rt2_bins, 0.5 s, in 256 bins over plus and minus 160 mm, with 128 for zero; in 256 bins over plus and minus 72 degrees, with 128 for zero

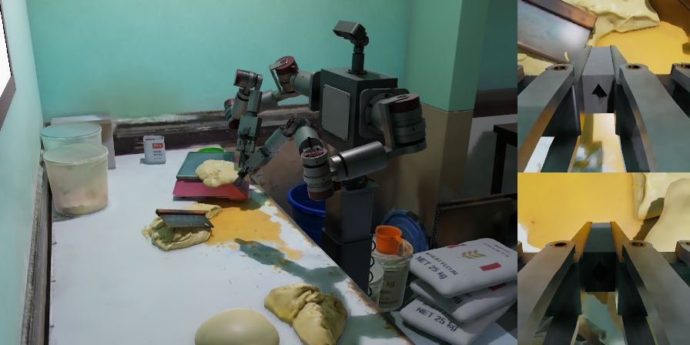R 301 -266 197, 29 25 -92, 65 -76 0, 0. L 395 -33 216, 36 -57 -74, -84 -54 1, 0. Camera 943 1674 907, -32 -88 -34, -94 35 0

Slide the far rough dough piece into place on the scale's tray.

0 129 126 110 128 128 129 255 128 128 128 128 128 128 255
